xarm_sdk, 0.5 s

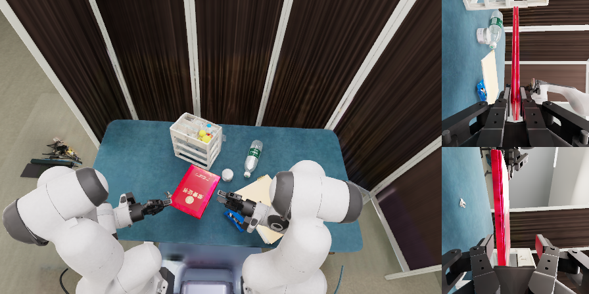R 333 -55 174, 39 92 3, 4 -5 100, 55. L 303 175 161, 35 -93 -6, 1 -6 100, 11. Camera -92 -38 1229, 54 -1 -84, 1 -100 2
right.set_servo_cartesian([332.9, -55.4, 173.7, 88.3, -3.0, 157.3])
right.set_gripper_position(552)
left.set_servo_cartesian([303.2, 175.1, 160.6, 93.6, -0.6, 20.8])
left.set_gripper_position(115)

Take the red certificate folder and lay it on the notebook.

right.set_servo_cartesian([331.9, -49.5, 173.5, 88.2, -1.4, 155.4])
right.set_gripper_position(550)
left.set_servo_cartesian([312.2, 171.8, 179.5, 92.0, -0.1, 20.3])
left.set_gripper_position(1)
